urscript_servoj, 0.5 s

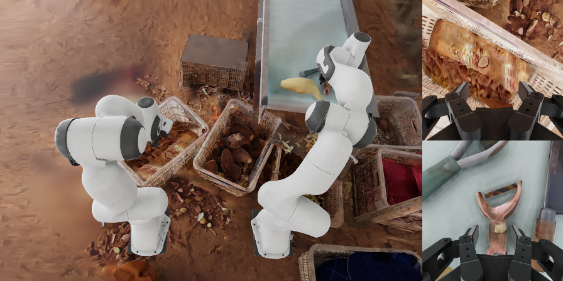R joints -31 41 8 -73 -4 120 -57, 693 -609 528, 10 -2 -100, -19 -98 0, 47. L joints 7 3 -8 -156 1 159 59, 400 277 400, -1 0 -100, -96 27 0, 70. Camera -183 8 1537, 46 0 -89, 2 -100 1
servoj([-0.5431, 0.7188, 0.1387, -1.2814, -0.0768, 2.0899, -1.0006]) # right
rq_move(115) # right
servoj([0.1249, 0.0466, -0.1452, -2.7249, 0.0101, 2.7687, 1.0370]) # left
rq_move(45) # left

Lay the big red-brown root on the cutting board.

servoj([-0.5457, 0.4974, 0.1431, -1.4077, -0.0454, 2.0013, -0.8545]) # right
rq_move(44) # left
